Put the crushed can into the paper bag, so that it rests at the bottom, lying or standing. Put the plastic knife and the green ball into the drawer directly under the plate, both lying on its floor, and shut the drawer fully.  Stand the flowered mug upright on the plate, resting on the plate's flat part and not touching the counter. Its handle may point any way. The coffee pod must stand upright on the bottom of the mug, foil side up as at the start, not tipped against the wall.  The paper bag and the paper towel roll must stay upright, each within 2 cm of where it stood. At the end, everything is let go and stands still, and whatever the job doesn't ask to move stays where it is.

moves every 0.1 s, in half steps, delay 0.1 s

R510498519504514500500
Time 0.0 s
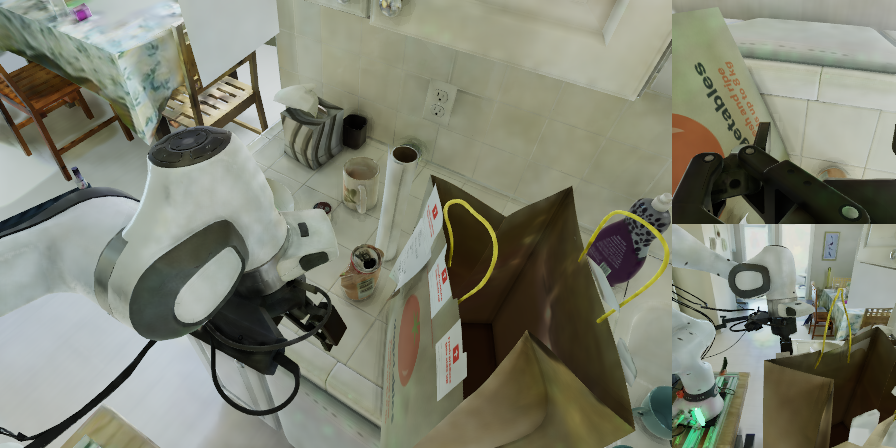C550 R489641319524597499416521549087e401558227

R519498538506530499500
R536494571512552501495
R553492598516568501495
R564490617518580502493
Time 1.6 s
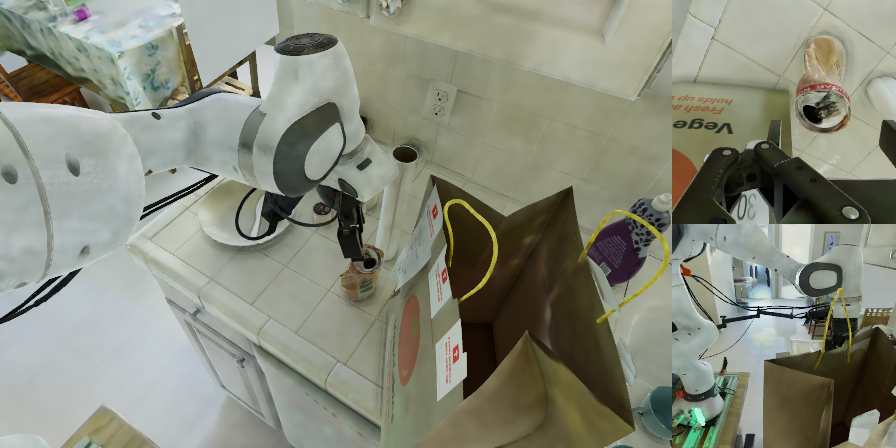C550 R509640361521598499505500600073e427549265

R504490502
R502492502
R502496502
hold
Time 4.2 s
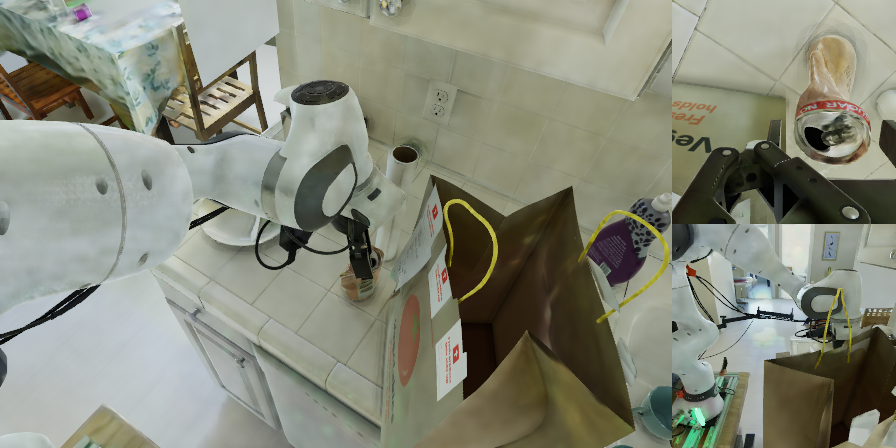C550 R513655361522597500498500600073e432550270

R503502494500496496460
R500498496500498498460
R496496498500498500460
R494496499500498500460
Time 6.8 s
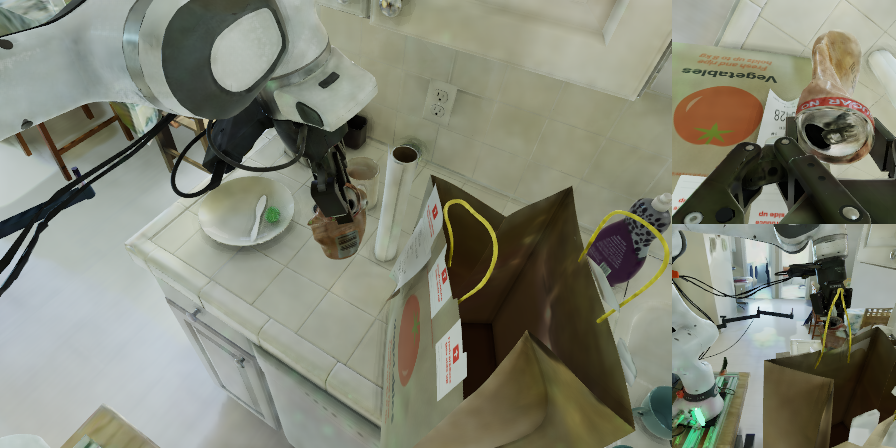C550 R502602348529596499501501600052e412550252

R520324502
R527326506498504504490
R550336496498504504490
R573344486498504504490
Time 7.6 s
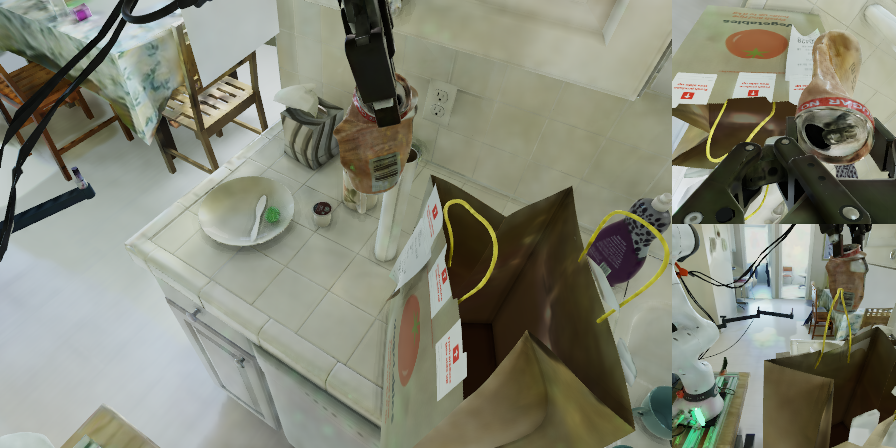C550 R514558337530596500505499600052e423549260

R659498412
R653502414498502500490
R629500435
R608498452
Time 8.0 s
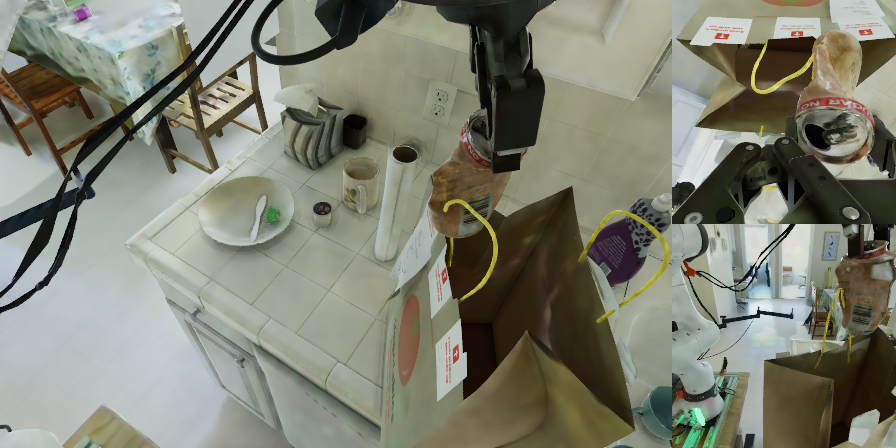C550 R536558320528596497508501600052e431549262

R573494482
R544492502
R527492516
R520492518
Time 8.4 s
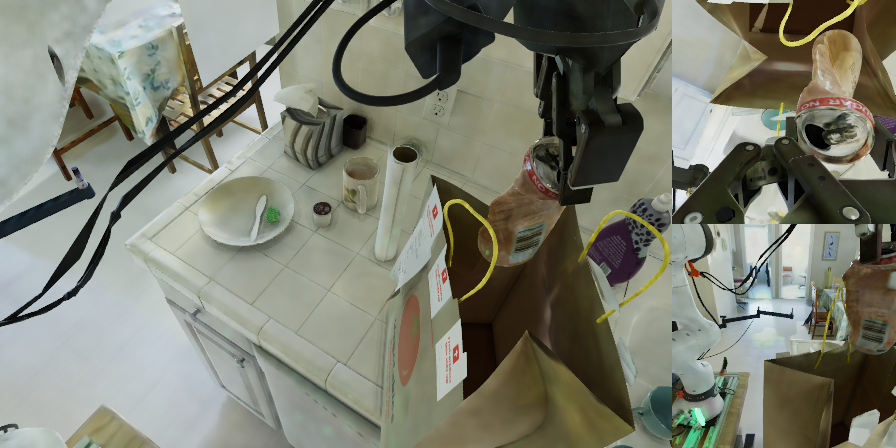C550 R545558314529596496509502600052e436550263

R518494519
R518494517
R517498515
R515498509
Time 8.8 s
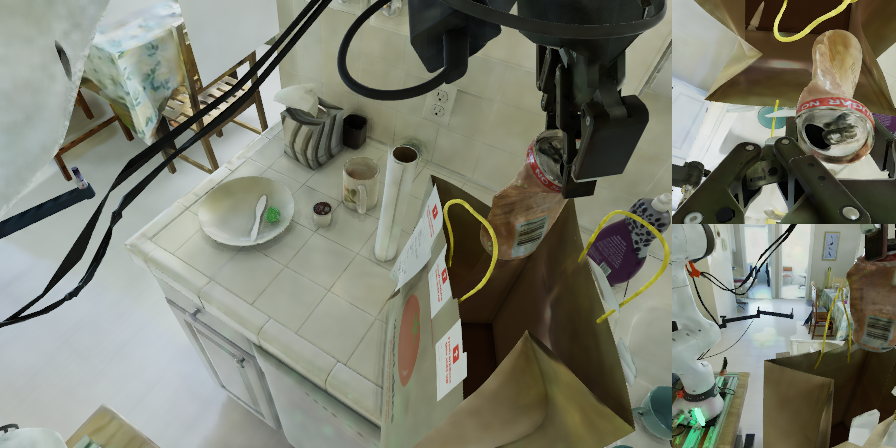C550 R545558315529596497508501600052e437550264

R510500505
R504498502
hold
R496498498
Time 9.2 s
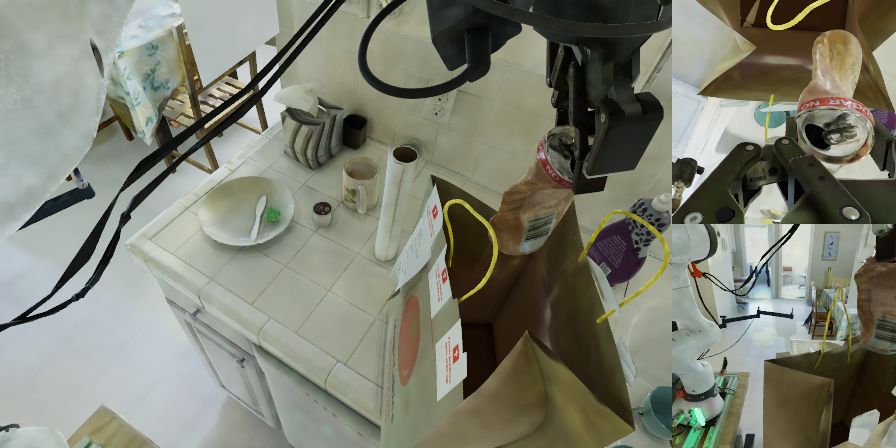C550 R548558316529596498507500600052e439551265

R494500499
R494502499
R494502499
R496502496
R496502496
R496502496
R496502496
R494536497498500504490
R494570499499500508490
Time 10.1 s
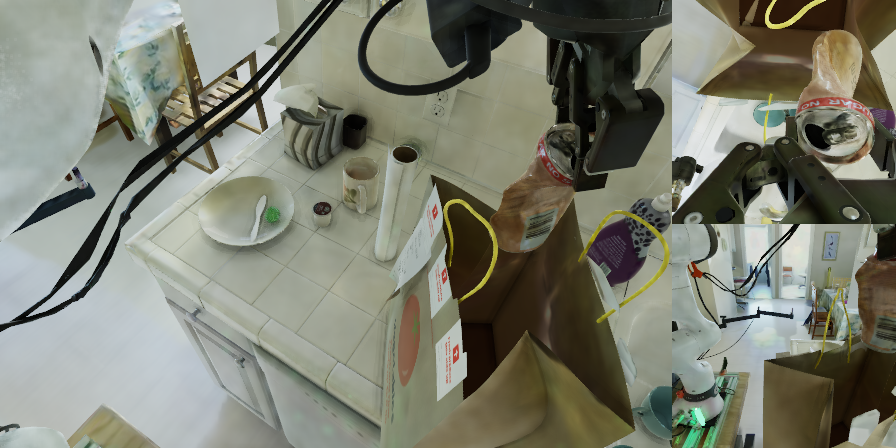C550 R548557317529596498507500600052e439551265

R494612499501500510490
R496638500501500512490
R492654497503500510490
R488658495503502508490
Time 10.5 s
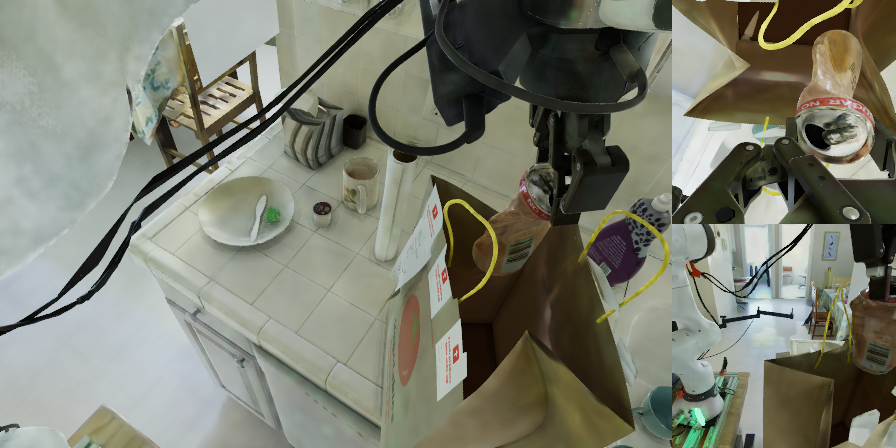C550 R548571317523597497506501600052e437550264

R479656494
R473654494
R469648495504504504490
R465642495505504506490
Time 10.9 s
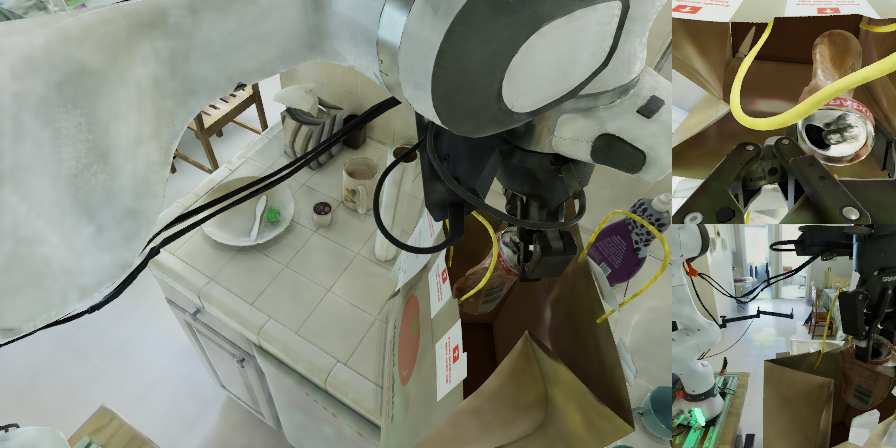C550 R548594318520598497505502600052e433549261

R463636495505504512490
R466630497503504514490
R474622498503504516490
R482614500504504518490
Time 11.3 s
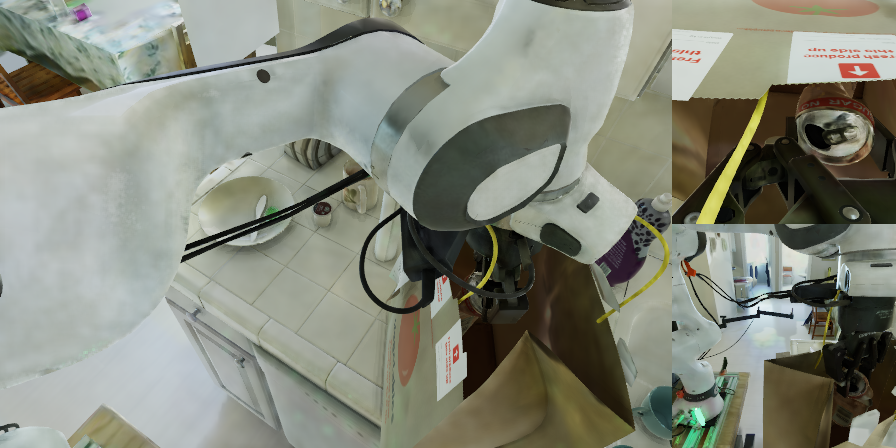C550 R544614317512599498505501600052e431549260

R490598503503502516490
R498584504503500514490
R503570506503500512490
R505560506503498510490
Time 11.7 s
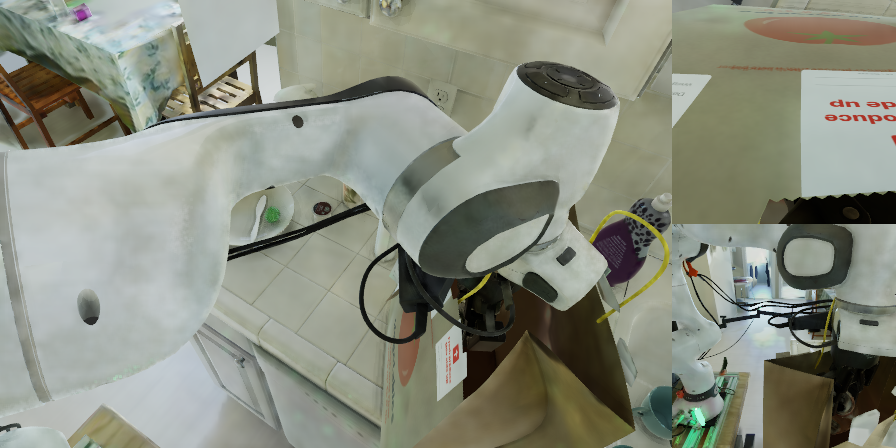C550 R541628317503600499507501600052e433549261

R505540506
R505524506
R505512506502498500514
R503506506502498498510
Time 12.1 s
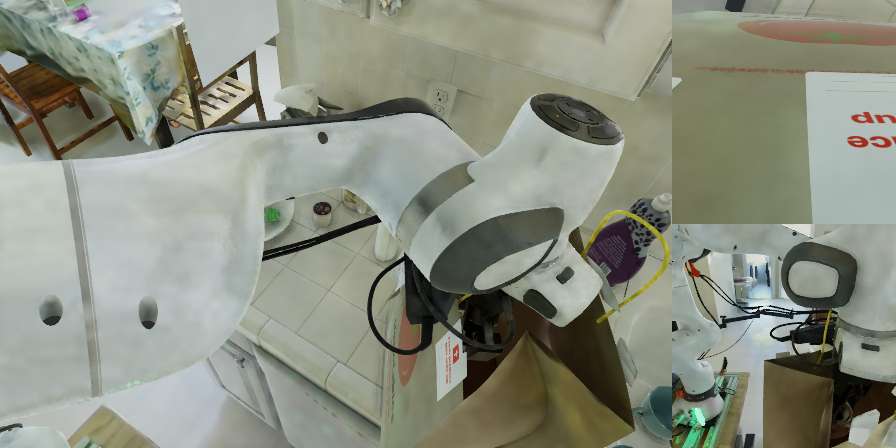C550 R541634317499600499507501600052e436550262

R502506504502500498510
R500506502
R498504502
R496502502
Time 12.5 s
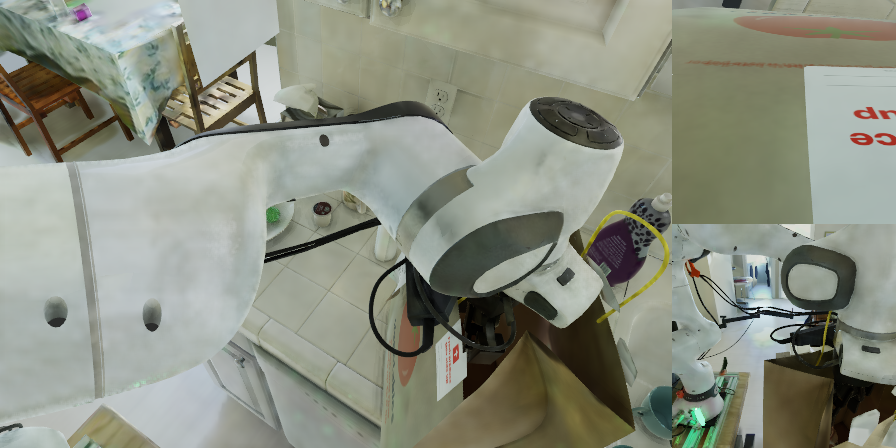C550 R542634317500600500507500600062e436550262

hold
hold
hold
hold
